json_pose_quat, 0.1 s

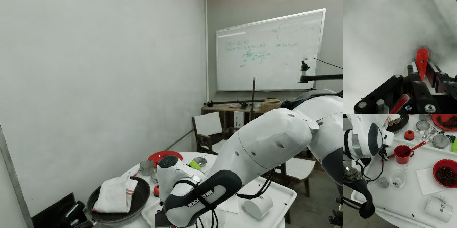R 730 111 23, 9 -15 -98, 83 55 -1, 16. Camera 396 561 647, 55 -80 -24, -83 -55 -6
{"arm": {"position": [0.730, 0.111, 0.023], "rotation": [0.076, 0.471, 0.878, -0.044], "gripper": 0.016}}

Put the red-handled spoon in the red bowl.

{"arm": {"position": [0.735, 0.113, 0.041], "rotation": [0.076, 0.453, 0.887, -0.043], "gripper": 0.000}}
